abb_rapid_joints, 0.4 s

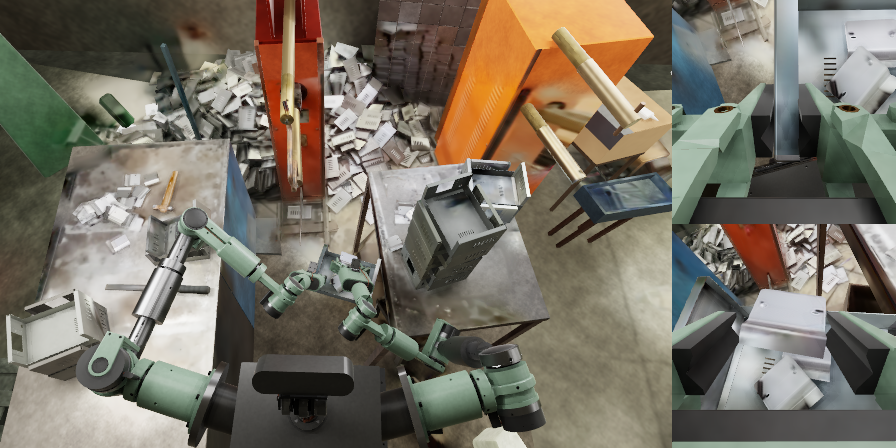R joints -73 100 44 -116 155 -96 -115, 454 -83 109, 70 15 -70, -5 -97 -25, 60. L joints -1 87 17 -109 -52 75 -118, 411 27 85, 44 -12 -89, -26 -97 0, 12. Camera -104 -48 1385, 49 1 -87, 3 -100 1
T_ROB_R: MoveAbsJ [-72.8,100.5,43.8,-116.5,155.2,-95.7,-114.9], vmax, fine, tool0;
T_ROB_R: g_MoveTo 60.3;
T_ROB_L: MoveAbsJ [-1.2,87.4,17.4,-108.8,-52.5,74.7,-117.5], vmax, fine, tool0;
T_ROB_L: g_MoveTo 12.2;

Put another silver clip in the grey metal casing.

T_ROB_R: MoveAbsJ [-73.6,100.4,43.4,-116.2,154.8,-94.9,-114.8], vmax, fine, tool0;
T_ROB_R: g_MoveTo 56.7;
T_ROB_L: g_MoveTo 0.0;
